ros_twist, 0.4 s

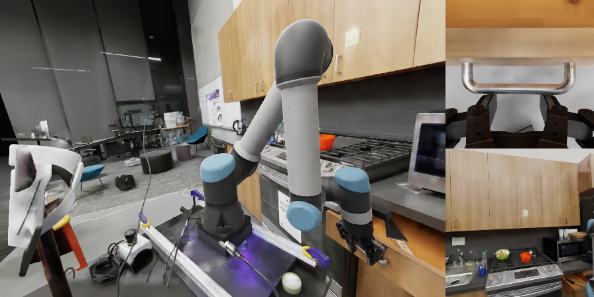R 246 -366 54, 22 -10 -97, -44 -90 0, 45. Camera -378 -419 551, 68 70 -21, 69 -71 -10

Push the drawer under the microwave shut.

twist: {linear: {x: 0.047, y: -0.021, z: -0.001}, angular: {x: -0.03, y: -0.05, z: 0.00}}
gripper: {position: 0.045}
